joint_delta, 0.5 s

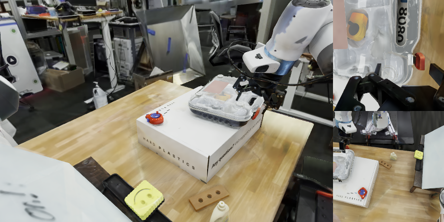R joints 45 -49 -86 -156 -91 136 -56, 381 -223 188, 28 -22 -93, -96 2 -29, 84. Camera 276 455 538, 47 -73 -50, -85 -53 -3

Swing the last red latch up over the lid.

R515500476507477517517499
